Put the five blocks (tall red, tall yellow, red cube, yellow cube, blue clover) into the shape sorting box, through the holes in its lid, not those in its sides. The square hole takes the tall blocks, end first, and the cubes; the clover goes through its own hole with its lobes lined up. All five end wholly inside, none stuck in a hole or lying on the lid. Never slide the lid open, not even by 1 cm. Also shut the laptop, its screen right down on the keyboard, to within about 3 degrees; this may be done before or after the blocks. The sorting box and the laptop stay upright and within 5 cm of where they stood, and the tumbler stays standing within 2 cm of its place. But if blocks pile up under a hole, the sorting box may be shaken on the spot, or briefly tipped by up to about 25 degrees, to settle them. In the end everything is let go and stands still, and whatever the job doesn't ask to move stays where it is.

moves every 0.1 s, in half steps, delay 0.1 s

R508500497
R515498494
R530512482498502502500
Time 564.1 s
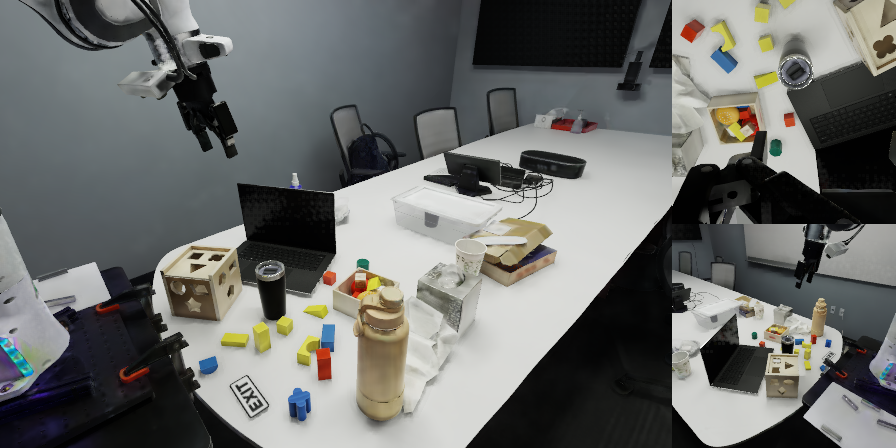C526 R441548428517597515426502568088e352448337

R544524469
R551548460496502503495
R552566456494502503495
R545572459
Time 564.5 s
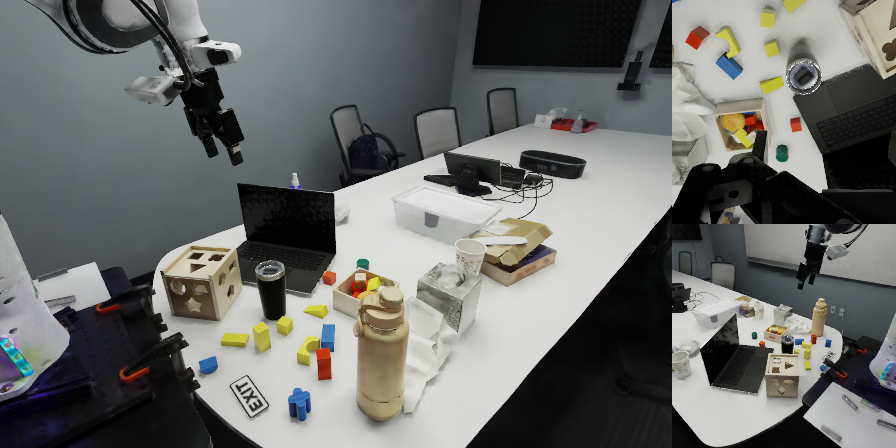C526 R446553424515598514428501570083e355447339

R535582463494500503500
R527586466494500503500
R523590466494500503500
R522594469494500503492
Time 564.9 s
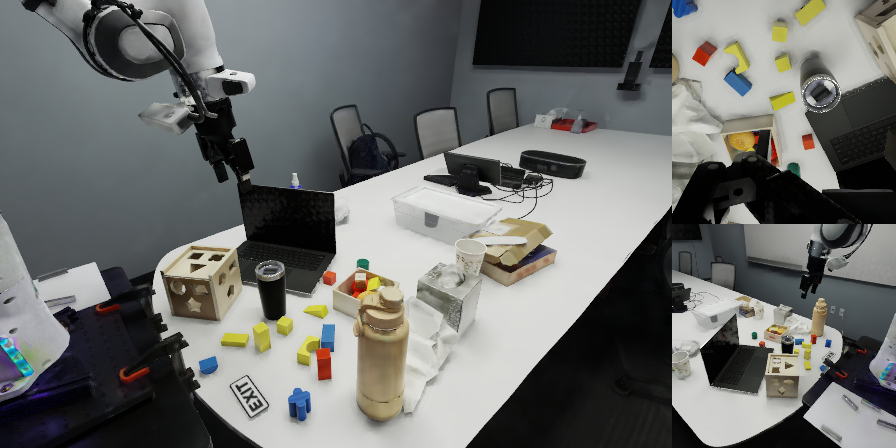C526 R449565419512599511429501571083e362445345

R520598471494502503492
R520598473494502503494
R519600475494502503500
R519600477494502503500
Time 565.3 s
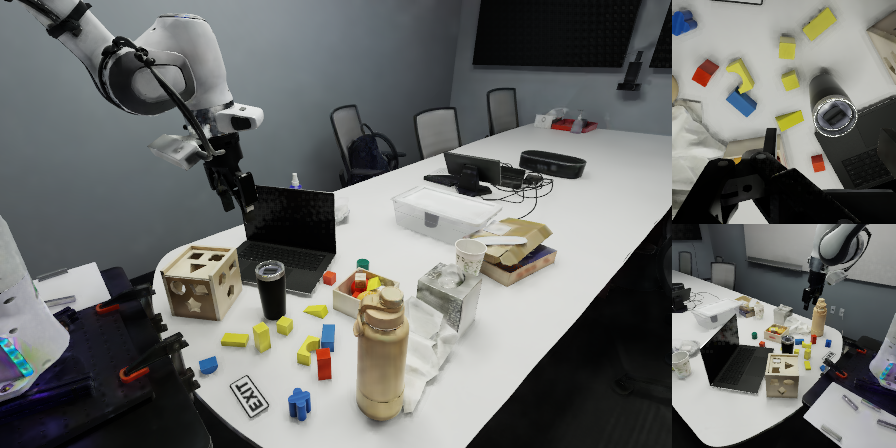C526 R450579415509599508431500572075e371444353

R519602479494502503500
R518602481495502505493
R518604483495502505493
R520602487495502505495
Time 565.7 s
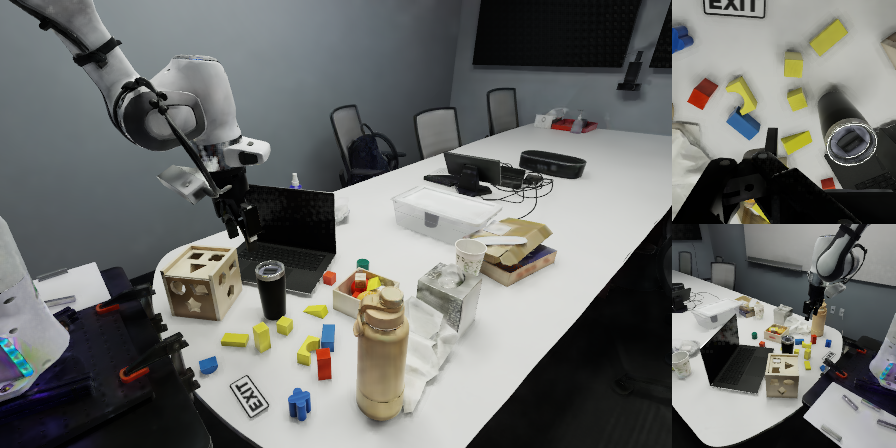C526 R450594412507600505433500574068e384445363

R525602492495502505500
R528604496495502505500
R528606498497502505500
R526608498497502505493
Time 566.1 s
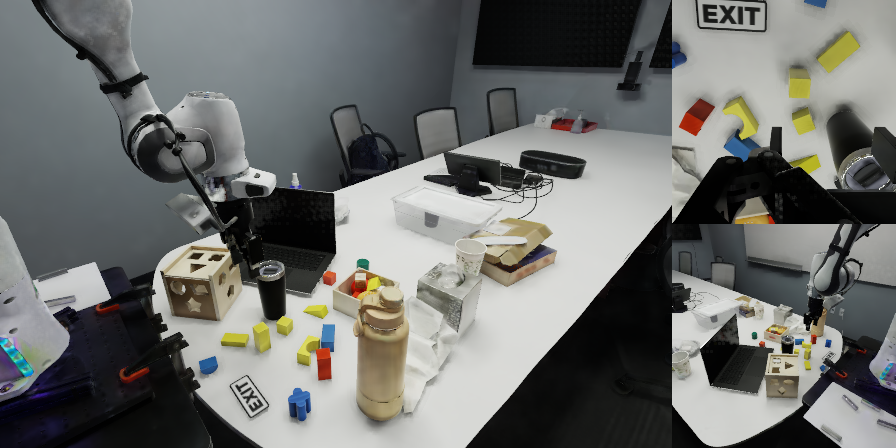C526 R451608410504600503434500575068e397450373

R524608501497502505493
R523600503497502505495
R519578507
R520566509
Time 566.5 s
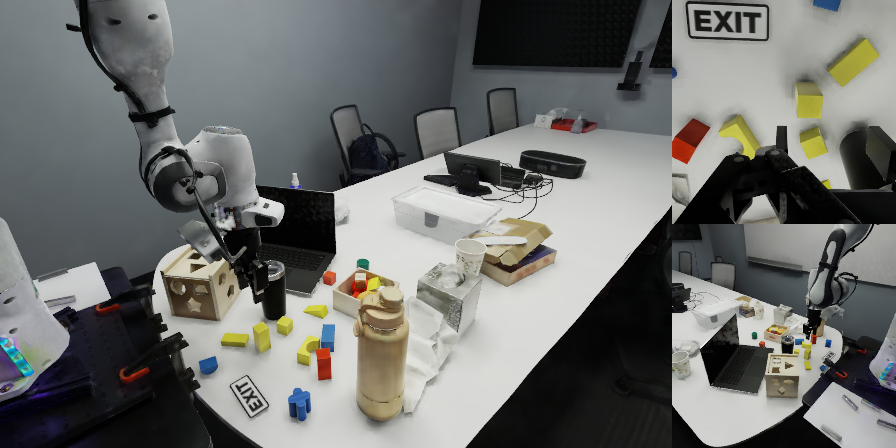C526 R452622409501600500435501576061e409457382

R518556510500502502500
R517548508
R515542508
R515534506
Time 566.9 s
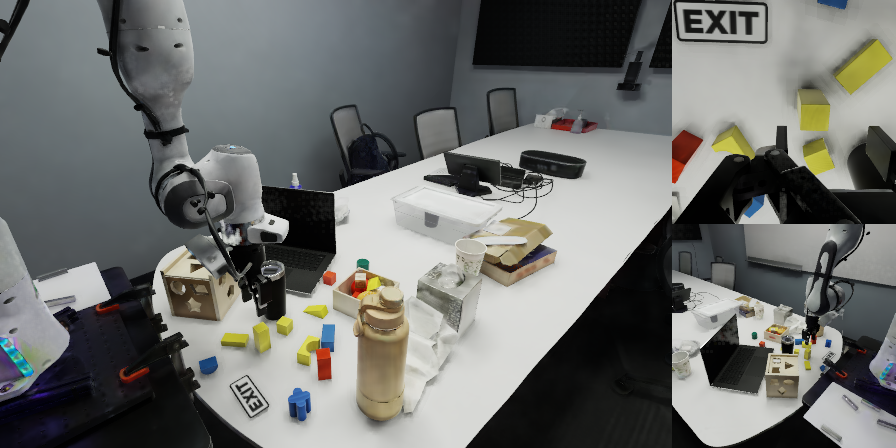C526 R452629410500600499435501576061e415463386

R513528506
R513524506
R511524507
R511522507
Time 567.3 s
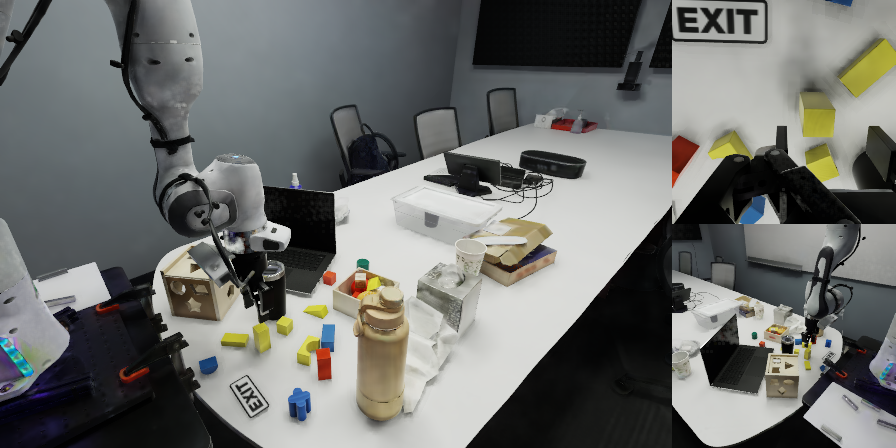C526 R453633410499600499436501576061e418466388

R511522507
R511516507
R511510507
R511506507
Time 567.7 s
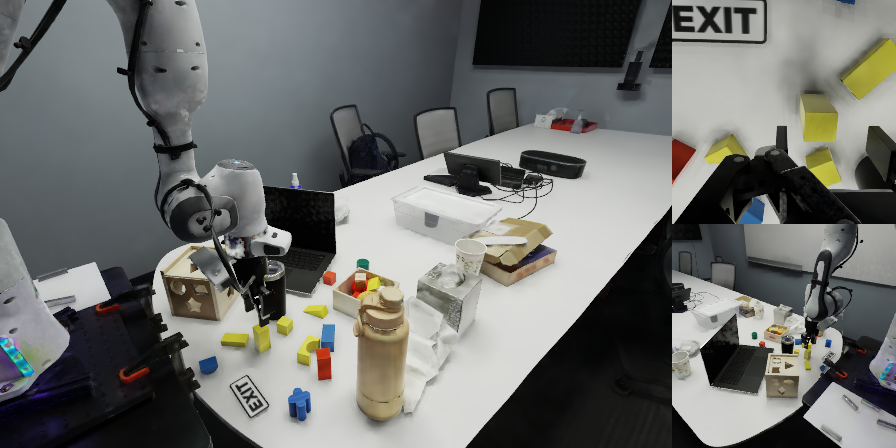C526 R453635410499600499436501576061e420468389

R511502507
R509502505
R504500501
hold
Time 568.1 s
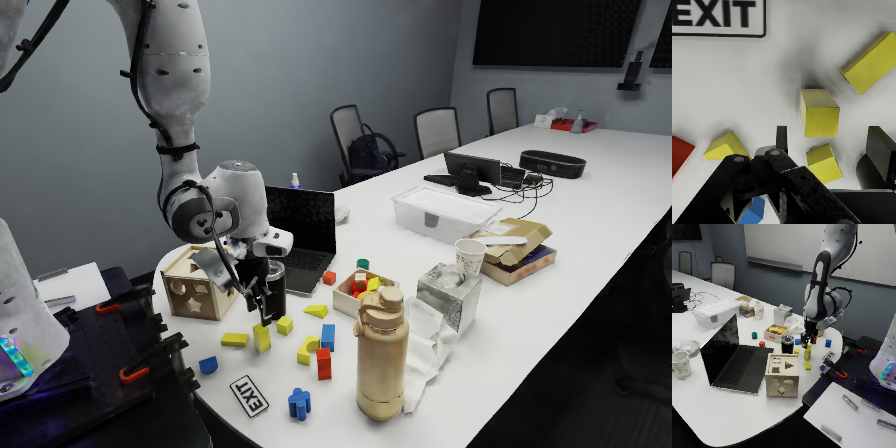C526 R454635410500600500436500577061e420469389

hold
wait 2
R500504500
R500510500
R500520502
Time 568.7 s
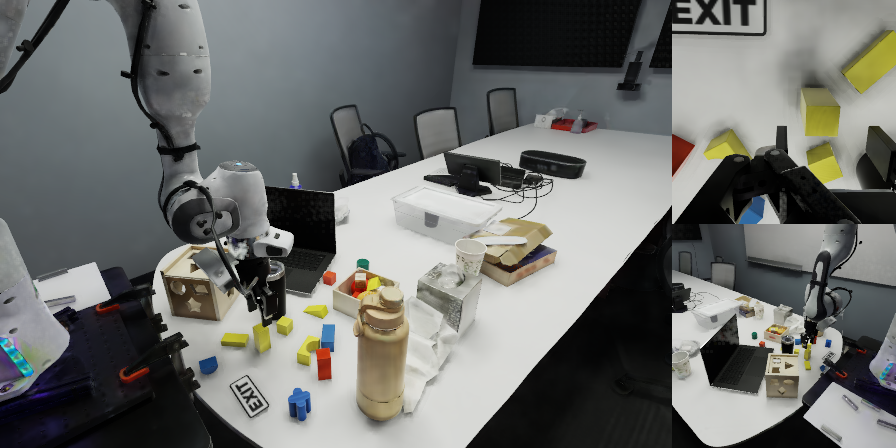C526 R454636410500600500436500577061e421469389

R501532504
R501538506
R503542504
R503542504
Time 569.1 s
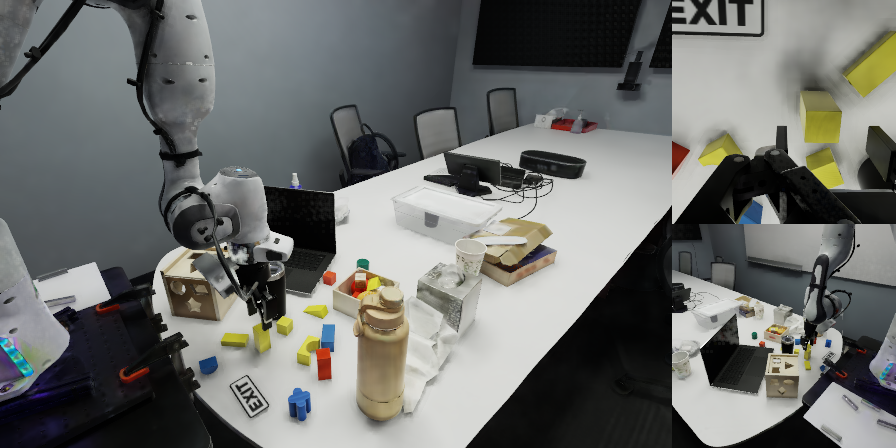C526 R454640411500600500435500576061e423472391

R505540503
R504538501
R504534501
R504528501
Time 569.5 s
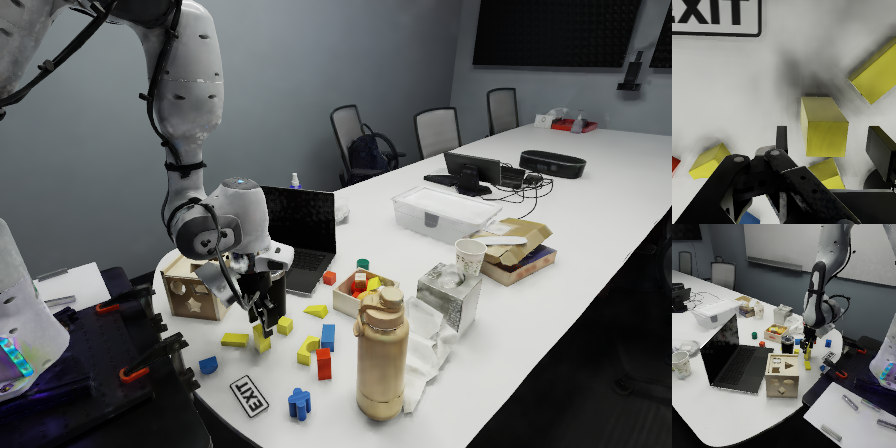C526 R454645411500600500435500576061e426477393

R502522502
R502512502
R502506502
hold
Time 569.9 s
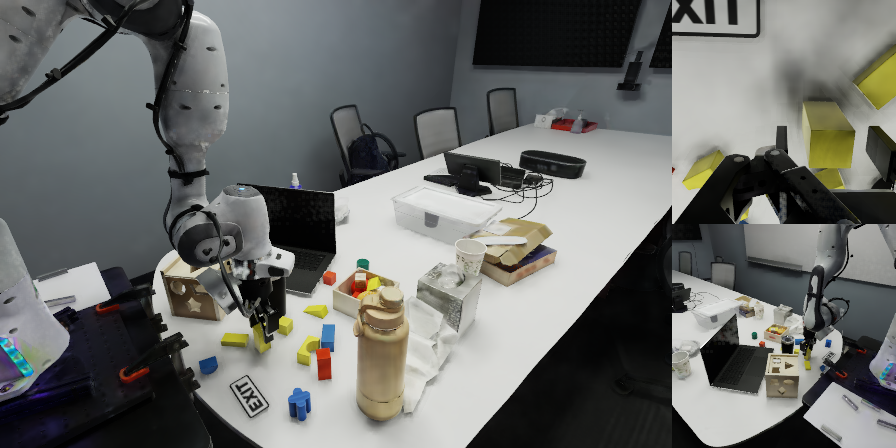C526 R454648411500600500435500576061e428480394

hold
R502500502500500500460
R502500502500500500460
R500500500500500500460
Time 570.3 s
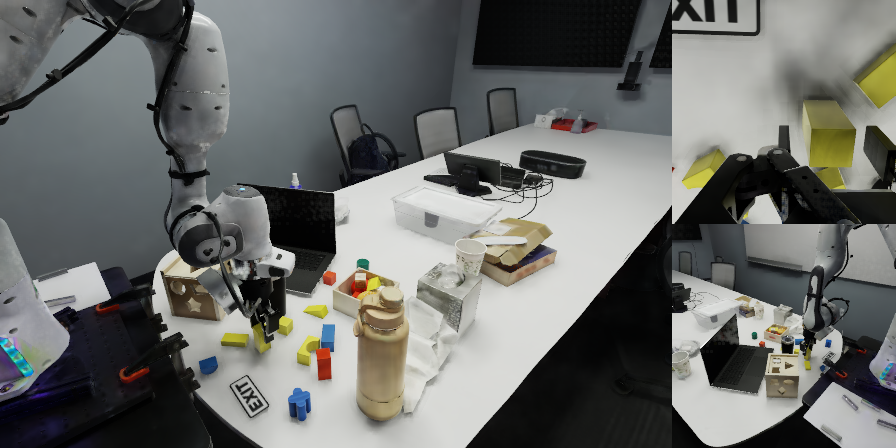C526 R454648411500600500435500576048e428480394

R500500500500500500460
R498500500500500500461
R498500500500500500471
R498500500500500502471
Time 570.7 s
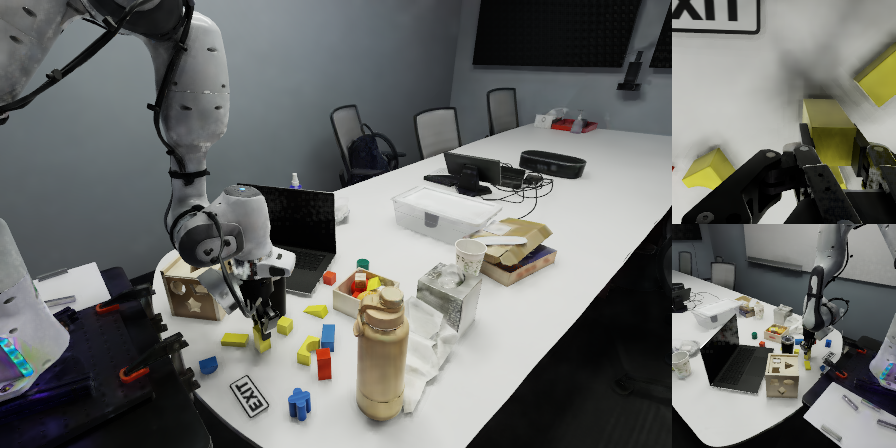C526 R454648411500600500435500576029e428480394

R498500500500500502471
hold
hold
hold
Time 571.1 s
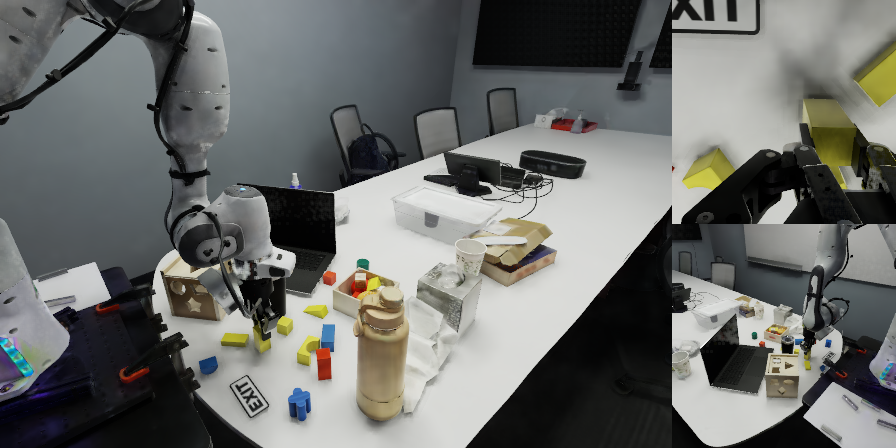C526 R454648411500600500436500577029e428479393

hold
R498488500
R498476500
R493444505496494503490
R489412510495488505490
R476374518493480507490
R463346523491474507490
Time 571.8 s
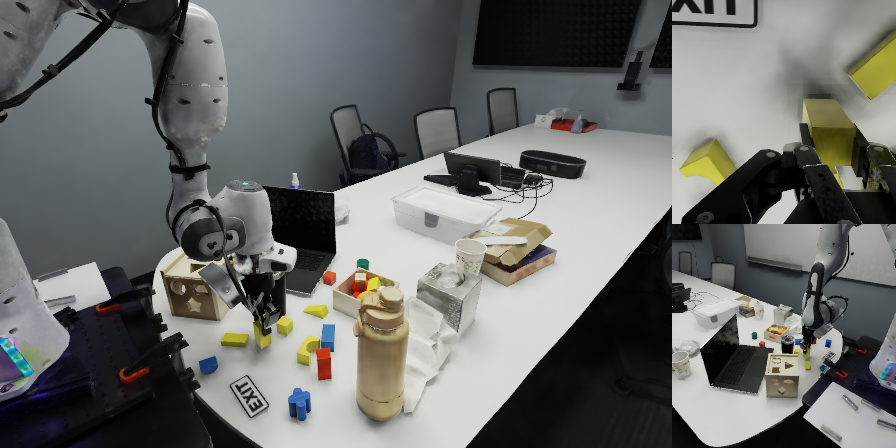C526 R454642414498600500433499574029e423474392

R444336532489470508490
R431336538487466508490
R416350550485466508490
R407366556485466508490
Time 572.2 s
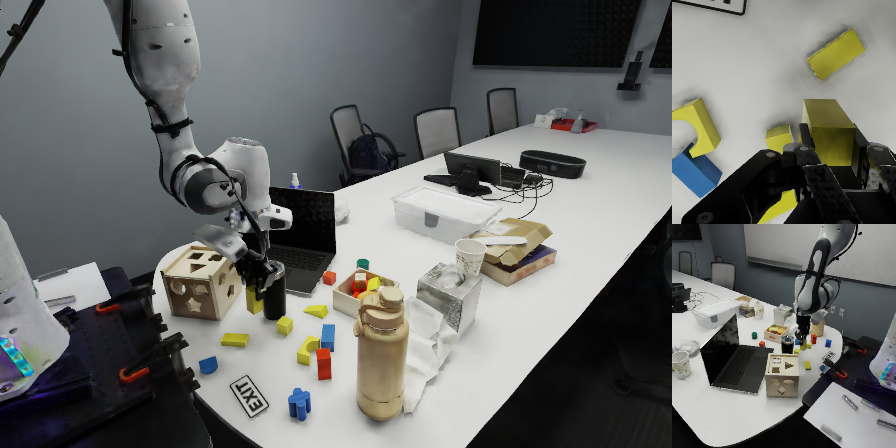C526 R448622423494600494421499561029e409460388

R411394555487472506490
R416418550488476504490
R424436547488478504490
R447456528490486501490
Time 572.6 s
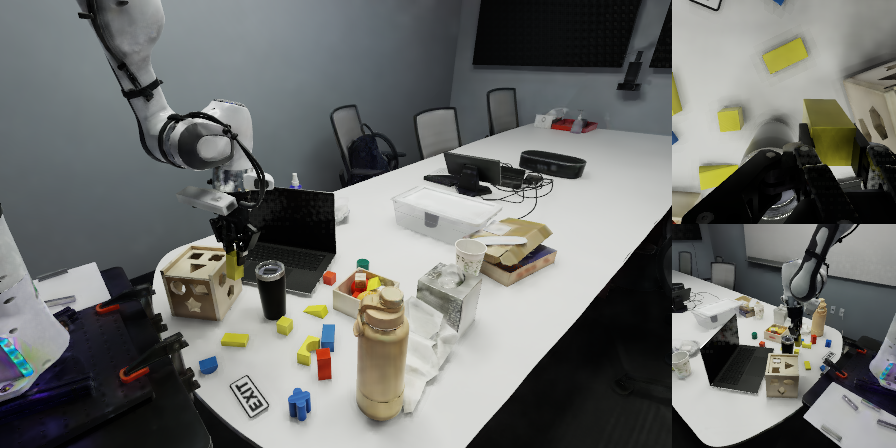C526 R435609433492599488412499548029e397453385

R452462533490488501490
R451466541490486501490
R443464553488484502490
R454468543490488499490
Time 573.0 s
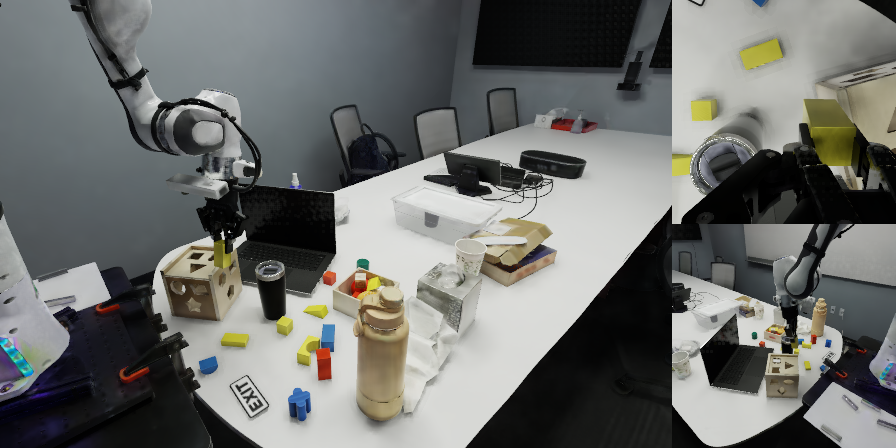C526 R428606440491598484408498540029e394452385

R450472546490488499490
R448478548490486499490
R441480557488482500490
R454486545490488499490
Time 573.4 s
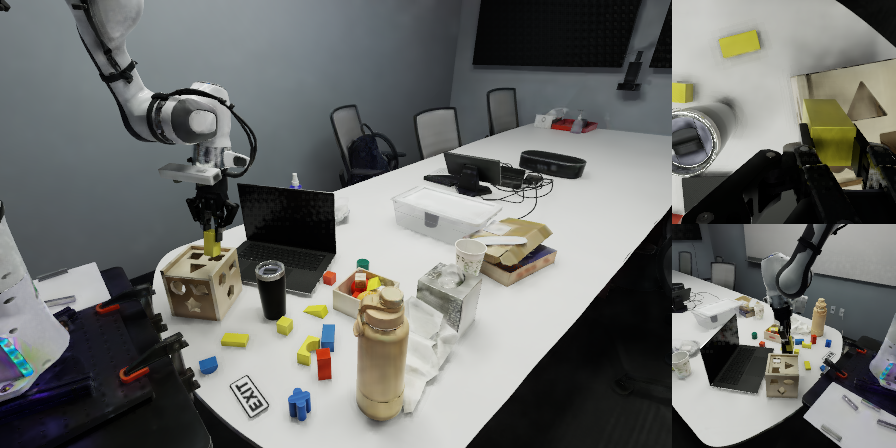C526 R420602447492598480405498531029e391452387

R452498549490488499490
R450508549488486500490
R447514552488486500490
R456512545490490499490
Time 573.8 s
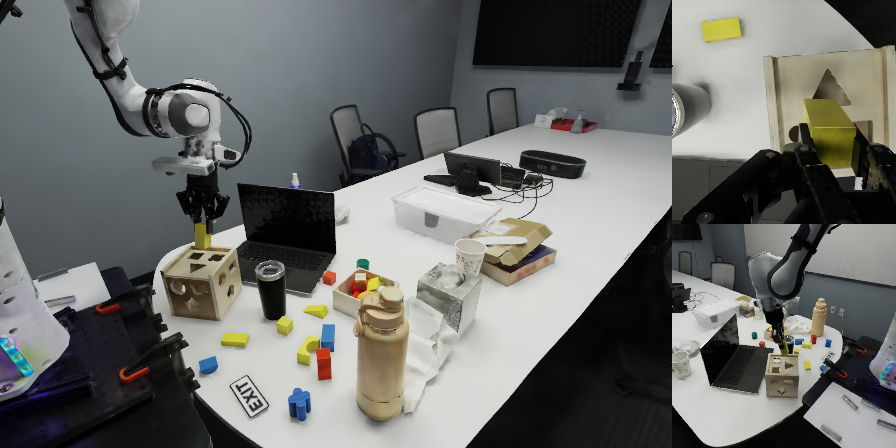C526 R412602455493597477403498523029e390453391

R463516540490492497490
R472516532492494497490
R476516528492496497490
R477516523492496497490
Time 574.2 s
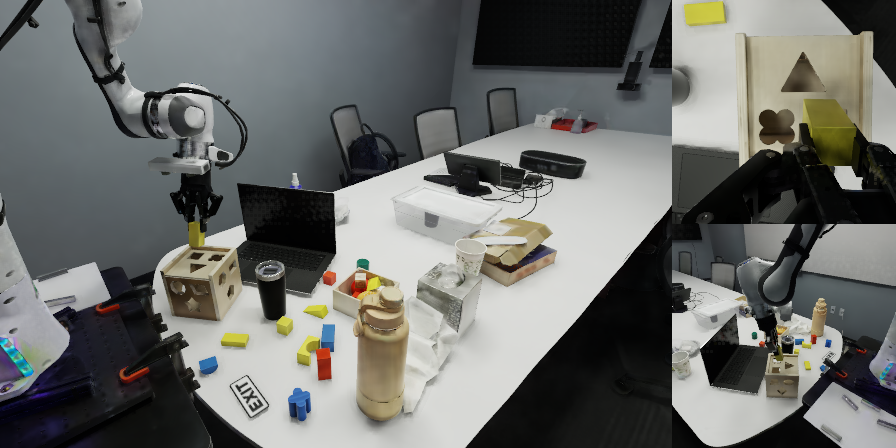C526 R406605460493597475402498518029e390456396

R481512521492498497490
R484510516493498497490
R488508514493500497490
R490510512493500497490
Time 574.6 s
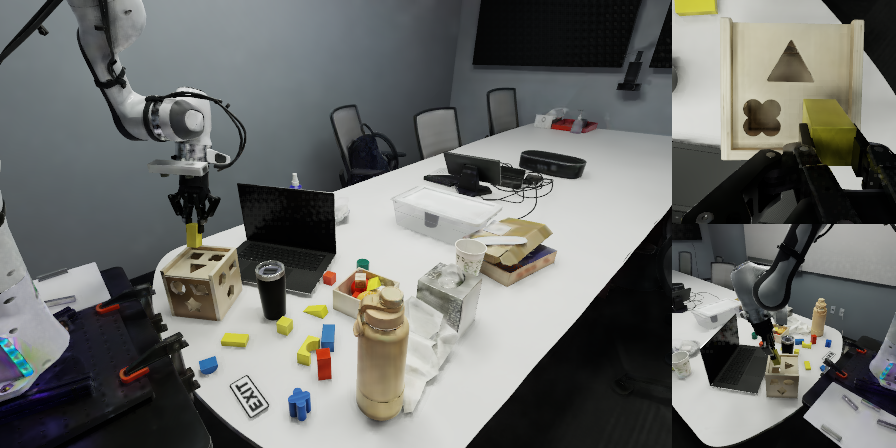C526 R403607463493596473401498516029e391458399

R489510510495502495490
R489510510495502495490
R491506505495502495490
R495502505495502497490
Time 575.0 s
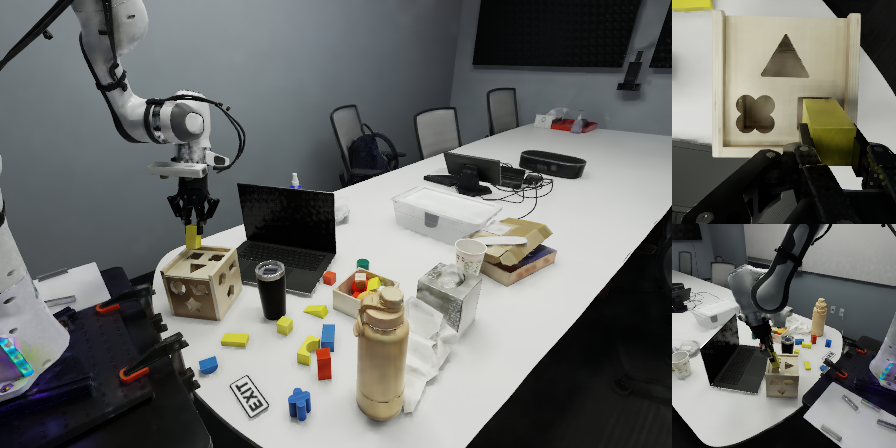C526 R402609464494596472401498516029e391459401

hold
hold
hold
hold
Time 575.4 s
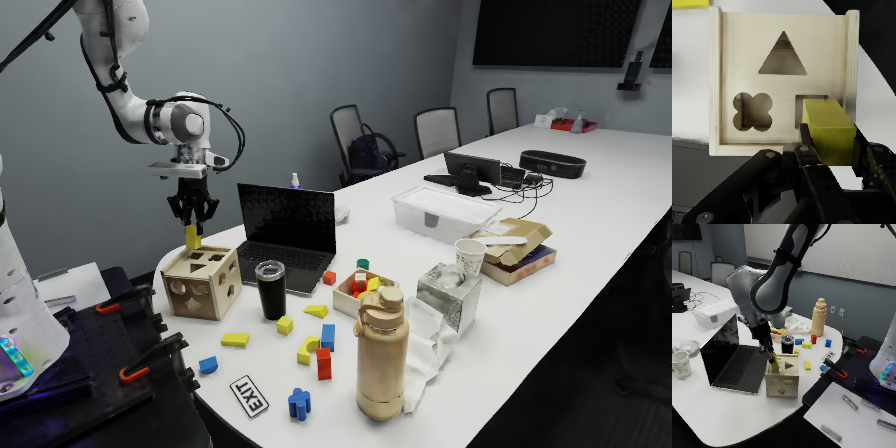C526 R402609465494596472401498516029e391460402

hold
hold
hold
hold
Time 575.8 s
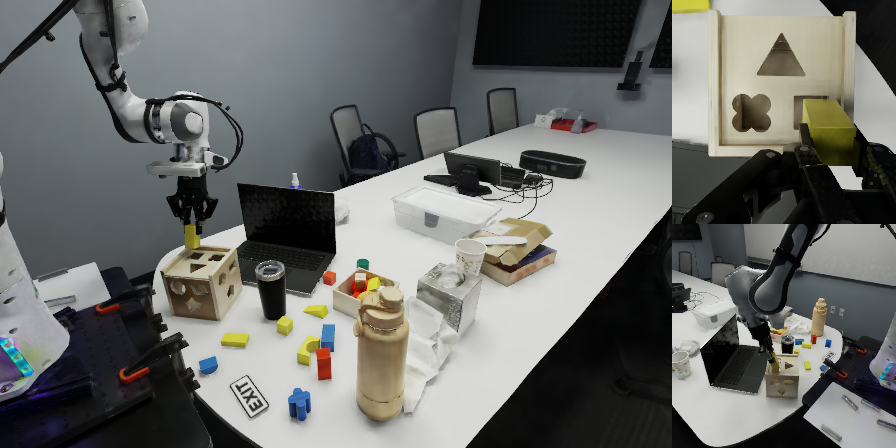C526 R401608465495596471401499516029e391460402

R504504499
R504508499
R504512499
R504518501
